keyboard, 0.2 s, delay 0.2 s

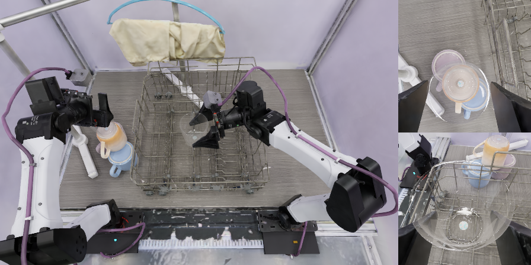R -22 590 336, -97 17 -15, -16 1 99, 75. L -339 583 408, 11 62 77, 99 1 -15, 87. Camera 856, -1 87 50, 100 1 0

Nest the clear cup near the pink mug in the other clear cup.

R> x40 L> d18 r10 s8 i3 e5 l1
